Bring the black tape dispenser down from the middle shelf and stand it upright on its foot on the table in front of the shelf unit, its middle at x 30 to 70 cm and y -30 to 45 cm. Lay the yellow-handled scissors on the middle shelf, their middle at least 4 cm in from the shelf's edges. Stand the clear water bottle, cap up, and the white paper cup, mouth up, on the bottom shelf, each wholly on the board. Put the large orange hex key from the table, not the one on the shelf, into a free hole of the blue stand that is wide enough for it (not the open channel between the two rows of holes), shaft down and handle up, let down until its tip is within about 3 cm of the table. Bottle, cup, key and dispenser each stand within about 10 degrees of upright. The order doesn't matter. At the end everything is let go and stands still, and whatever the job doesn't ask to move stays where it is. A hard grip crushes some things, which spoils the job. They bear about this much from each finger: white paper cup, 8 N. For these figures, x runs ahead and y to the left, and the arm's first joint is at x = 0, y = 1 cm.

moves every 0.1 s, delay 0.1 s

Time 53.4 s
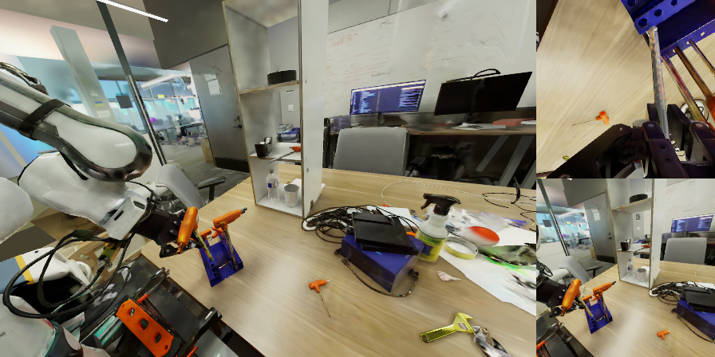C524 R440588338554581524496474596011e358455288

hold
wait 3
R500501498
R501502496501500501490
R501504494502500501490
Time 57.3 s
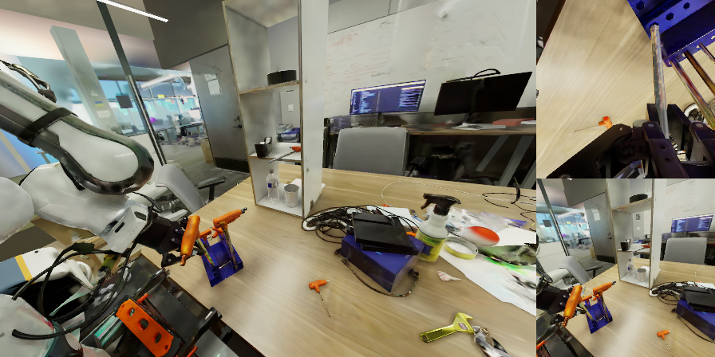C524 R442592335553581526496472596011e364451289

R497499504495501497490
R496499506493501496490
R496498507492501495490
R496498508491501495490
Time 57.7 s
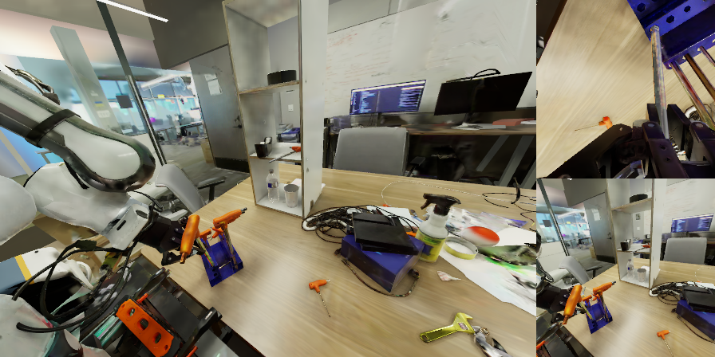C524 R441593336554581524496475597011e361454292

R496497509490501495490
R497497507492501496490
R499497504494500497490
R500497502497500498490
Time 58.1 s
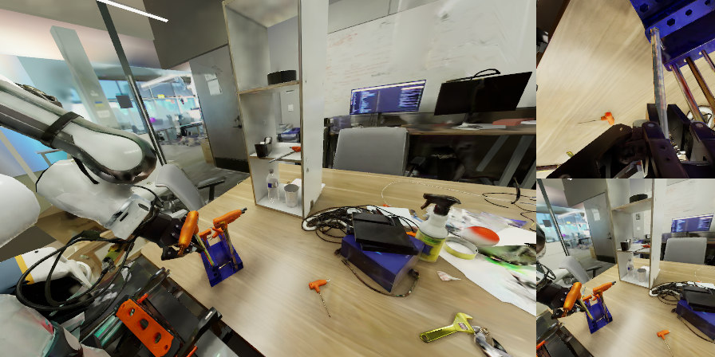C524 R440593338557580517495482598011e352461295

R500498501
R501498500
R501498500
R501498500
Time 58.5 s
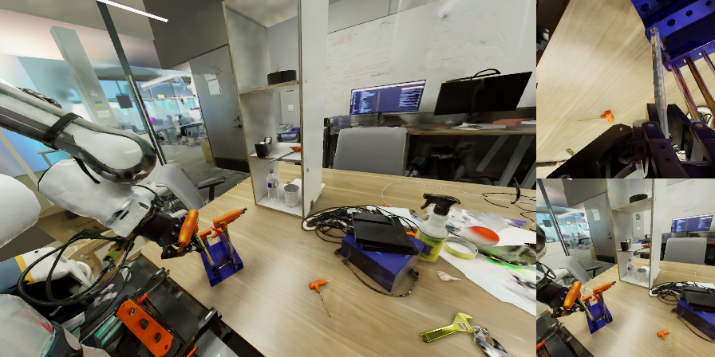C524 R440593338558580516495483598011e350463296

R501498500
R501498500
R501498500
R501498500
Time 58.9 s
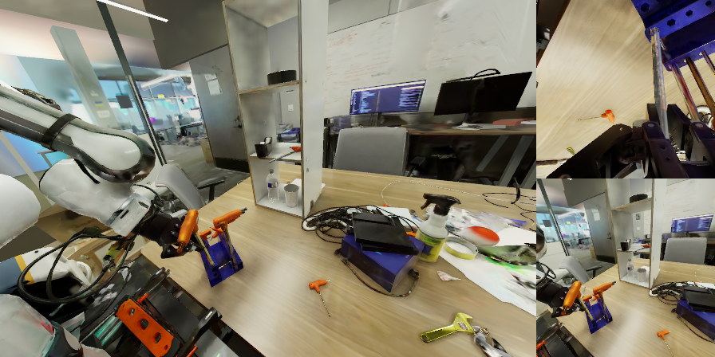C524 R440593338558580516495484599011e349464296

hold
hold
hold
hold
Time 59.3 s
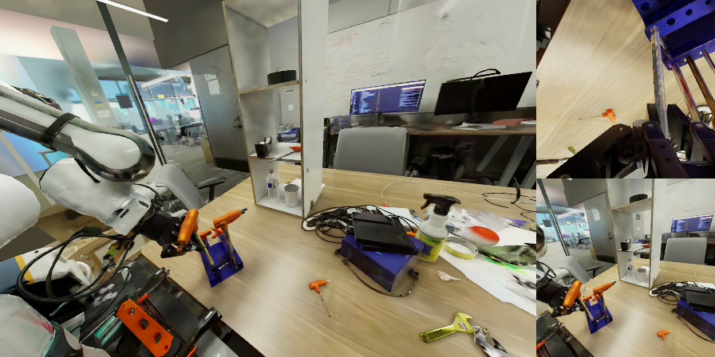C524 R440592338558580515495485599011e349464296

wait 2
R500503504496499500490
R500506508492499501490
R501509512489499501490
R501512514487499502490
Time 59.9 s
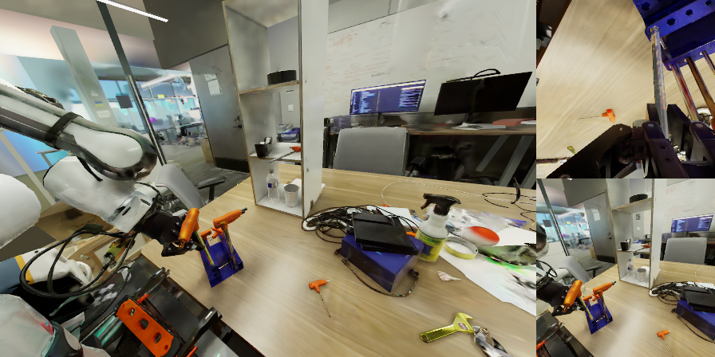C524 R440592339557581513495488599011e348465298

R501513513487499501490
R500513511488499501490
R499513510489498501490
R498512509490498501490
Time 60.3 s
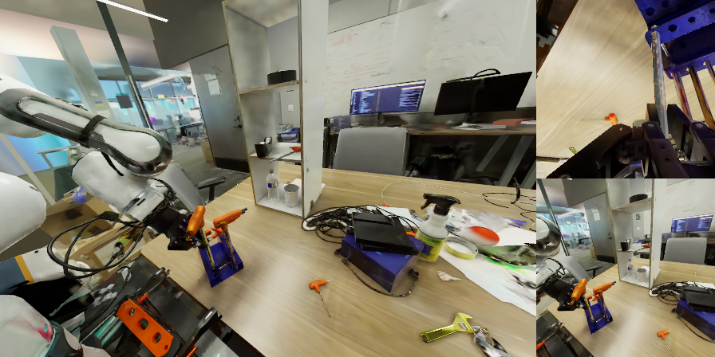C524 R441595342556583504495499600011e348471307

R498513508490498501490
R497513508490499501490
R497512506492499501490
R497510504494499500490e503510515
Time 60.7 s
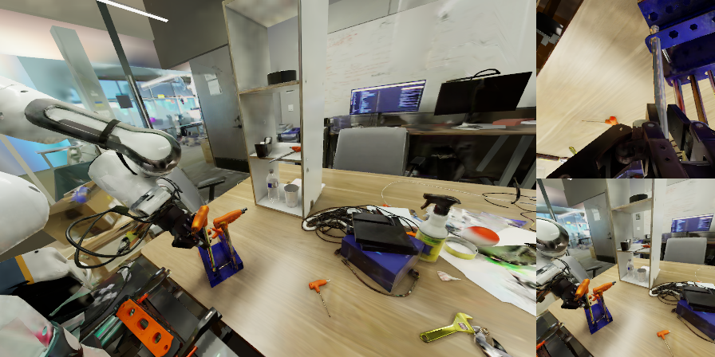C524 R441597344555584498493507600011e348476313

R496509502496499500490e504504510
R496508501
R496506501
R496505501
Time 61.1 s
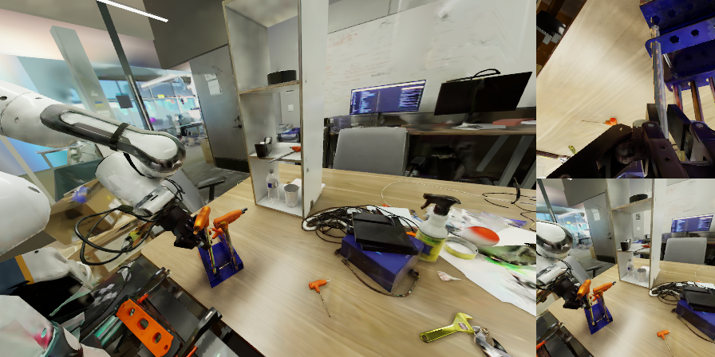C524 R441599344555583495492511599011e348478316

R496504501
R496504501
R496504501
R496503501
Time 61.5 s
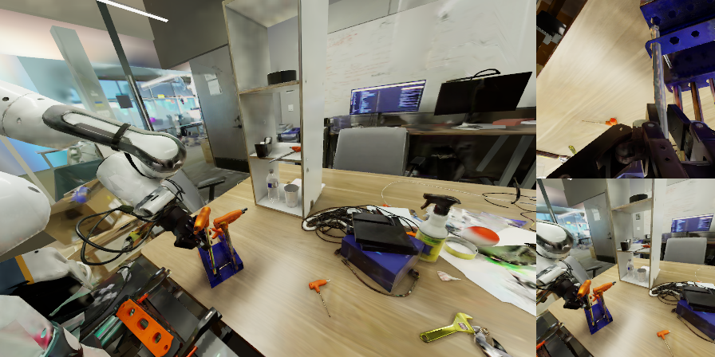C524 R441599344555583495492511599011e348479317

R497503501
R497502501
R497501501
R497500501
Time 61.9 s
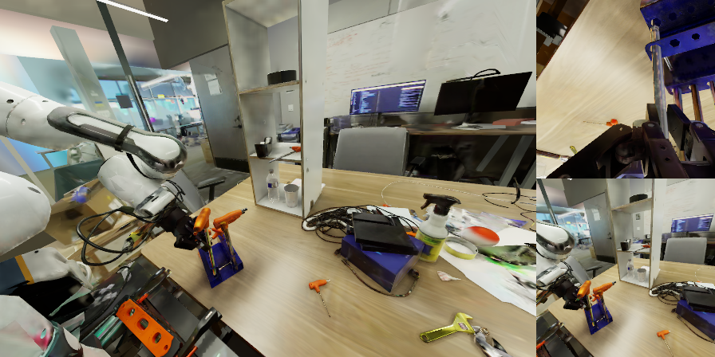C524 R441600344555583494493512599011e349479317

R497500501
R497500501
R497500501
R497500501
R498500501
hold
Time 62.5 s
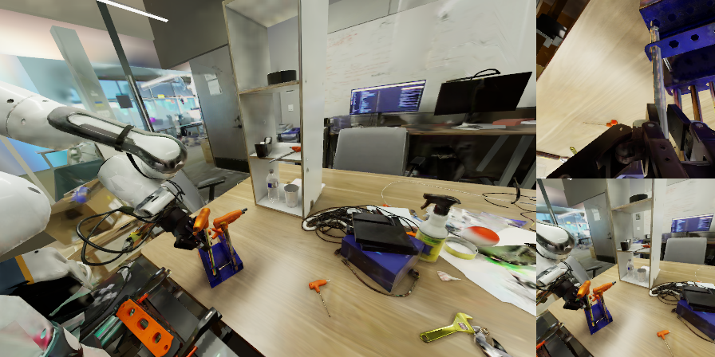C524 R440600345555583494493512599011e349479317

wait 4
R501501499
R501502499500500501490
R501503499
R500504498
R500505498
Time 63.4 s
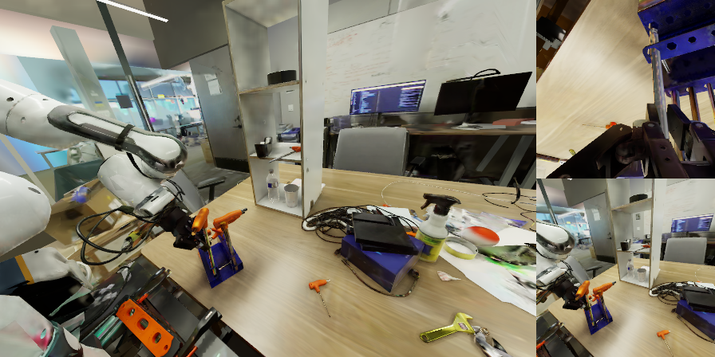C524 R440600345554584494493511599011e350478317

R500505499e507495503
R500505499e506496502
R500505499
R500504501
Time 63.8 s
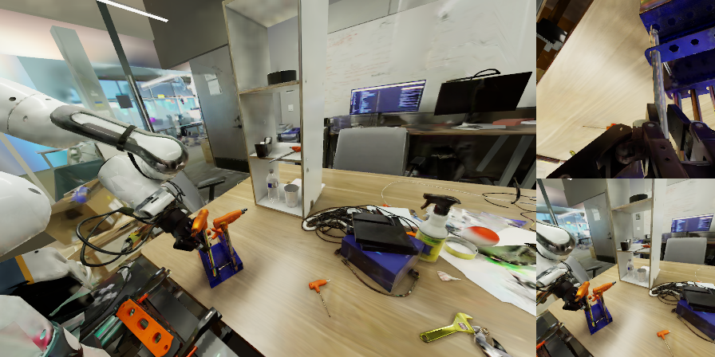C524 R440601344554584494493511599011e351477318

R500504501
R500504501
R500504501501500499490
R499503501
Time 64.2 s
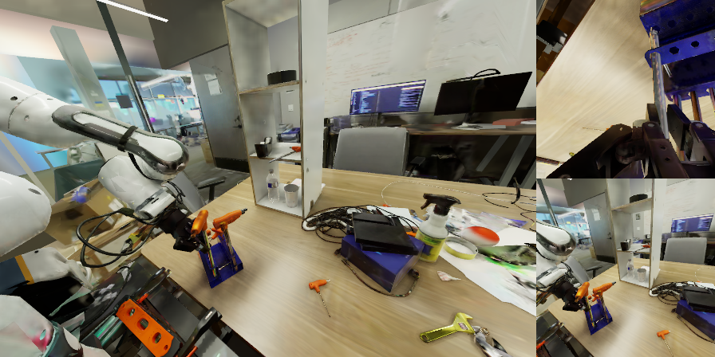C524 R439601344553584494493511599011e351477318

R499503501501500497490
R499503501501500497490
R499502501501499496490
R500502500501499495490
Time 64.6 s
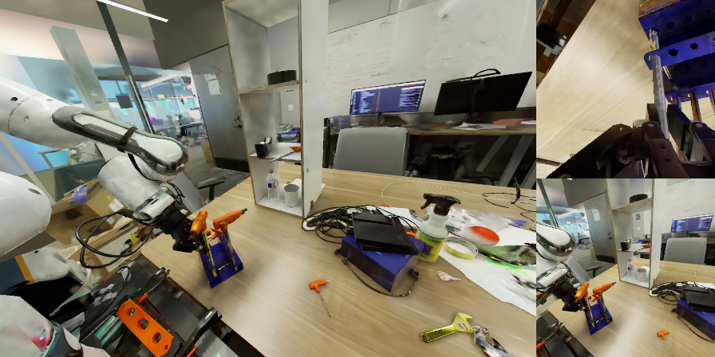C524 R439602344553584495493511599011e351477318

R500502500501499495490
R501503500501499495490
R502503499501499496490
R503504499501500497490
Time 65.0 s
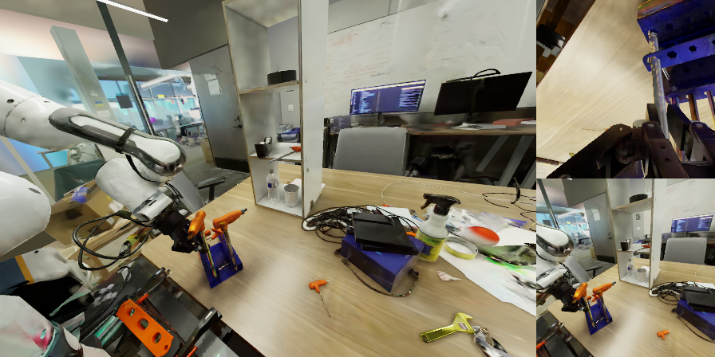C524 R438602344555584495493510599011e350478317

R503504499
R504504499
R504504499
R504504499
R504504499
R504504499
R504504499
R503504499
R503504499
R503504499
R503504499
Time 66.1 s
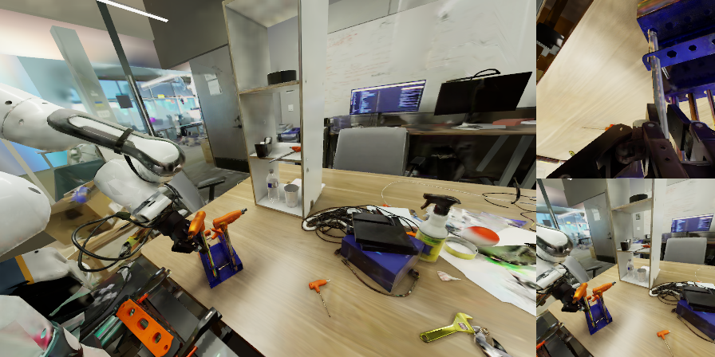C524 R438602344555583496493510599011e349478316

R502504499
R502504499
R502504499
R501503498
R500501498501500499490
R499499498
R499498498
R499498498
R499498498501500500490
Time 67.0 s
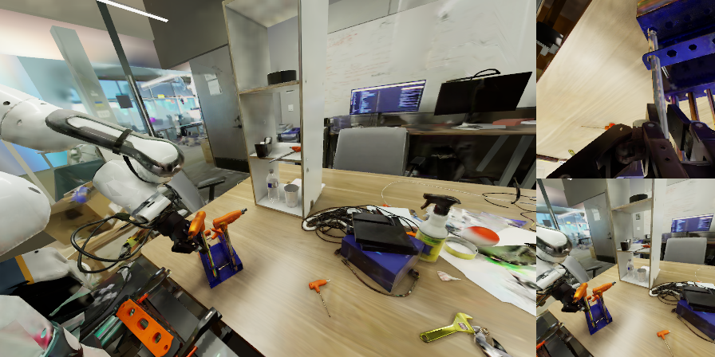C524 R438602344556583497493509599011e348478316

R500498498
R500499498501501501490
hold
R500500498
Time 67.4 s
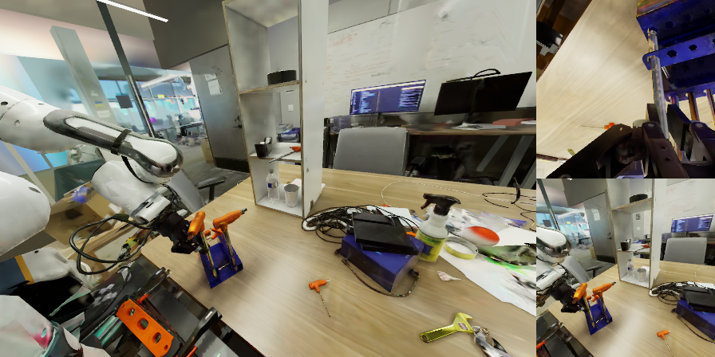C524 R438602344556583497493509599011e348478315

R500501499
R500502499
R500502498502500502490
R501503498503500504490
R501503499501500504490
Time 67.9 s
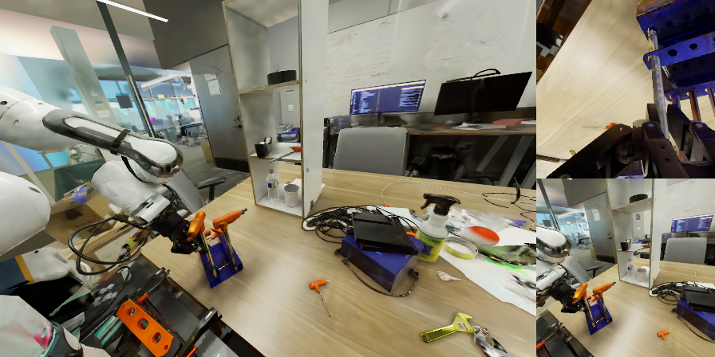C524 R439602344556583497494507600011e348478315

R500503501498499504490
R498503502496499502490
R496503503495499500490
R495503502496499498490
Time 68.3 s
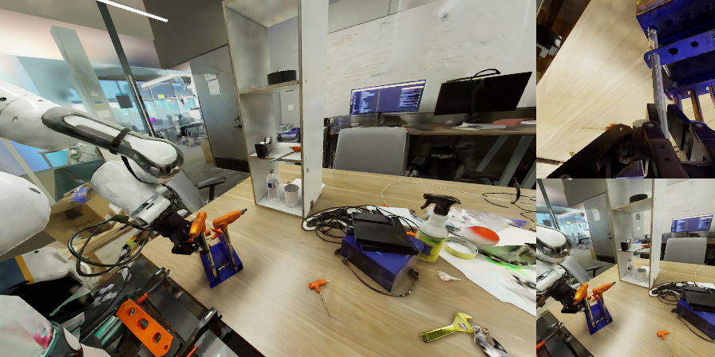C524 R439602343556583498494506600011e349476315

R495503501498499497490
R495503500500499498490
R497503499502500499490
R498503499501500501490
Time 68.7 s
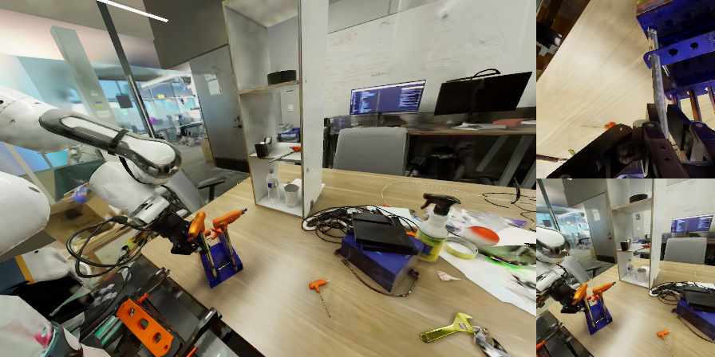C524 R439602343557582499493506600011e348478314

R498504500
R498505500499501502490
R498506501498501503490
R498506501498501503490
R498506501498501503490
R498506501498500503490
R498506501498500503490
R498506501498500503490
R498506501498500503490
R498506501498500503490
R498506501498500503490
R498506501498500503490
R498506501498500503490
R498506501498500503490
R498506501498500503490
R498506501498500503490
R499504501498500503490
R500502501498500503490
R501500501498500503490
R503498501499500503490
R503498501499500503490
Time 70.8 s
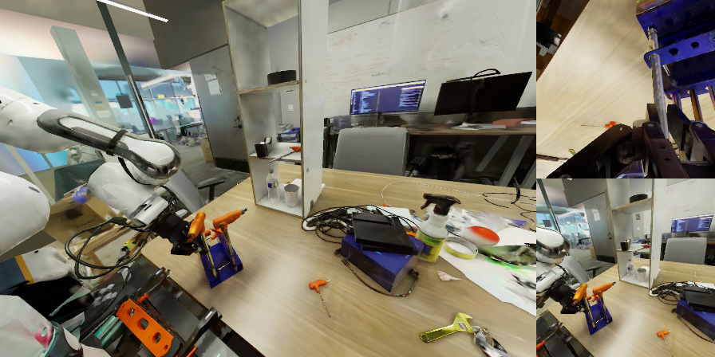C524 R439602343557582499493506600011e347478314

R502499501499500503490
R502499501499500503490
R502499501499499503490
R502500501499499503490
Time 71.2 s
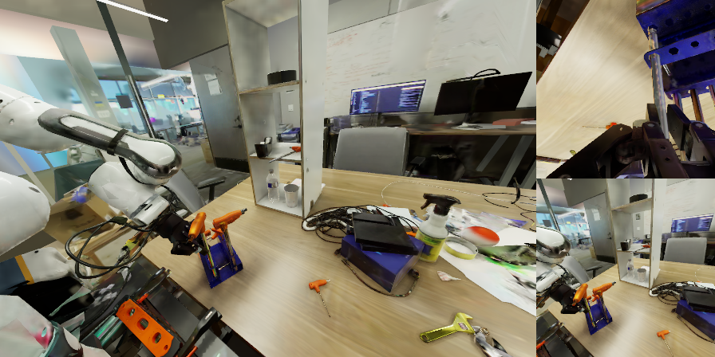C524 R439602343557582499494505600011e348477315

R502501501499499503490
R502501500499499503490
R501502500
R501503499500499503490
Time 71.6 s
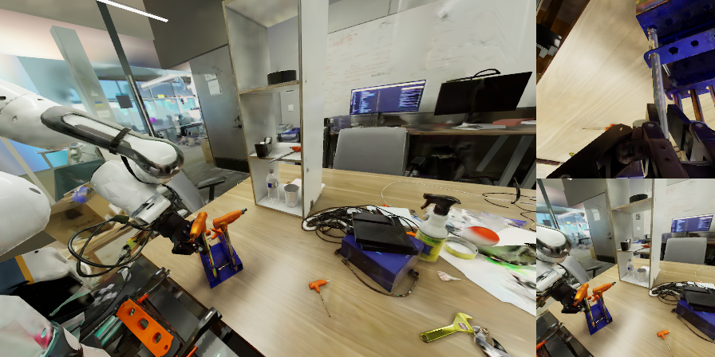C524 R439602343555583499494506600011e350476315

R501503499501499503490
R501503500499499503490
R500504501497499503490
R499503501496499500490
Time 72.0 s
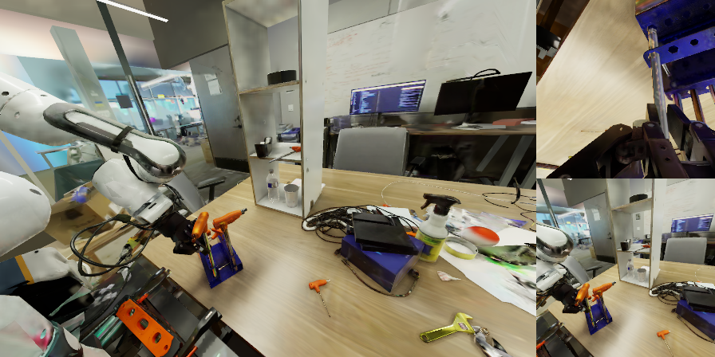C524 R440602343553585499494505600011e352474316

R497503502495499497490
R497501502497499495490
R496500501499499494490
R497499500501500496490
